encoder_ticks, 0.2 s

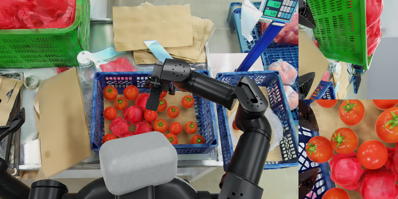R joints -83 -30 95 -87 24 -12 75, 511 -91 296, 19 -5 -98, 29 96 1, 81. L joints 0 10 60 -137 -10 57 -88, 377 455 509, 90 -34 -26, -35 -94 1, 92. Camera 12 -26 1397, 38 -1 -92, -2 -100 1
1108,1706,3134,1062,2322,1912,2902,81,2053,2167,2728,486,1936,2700,1045,92

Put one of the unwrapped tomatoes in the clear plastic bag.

1114,1711,3139,1075,2329,1908,2890,76,2053,2167,2728,486,1936,2700,1045,92
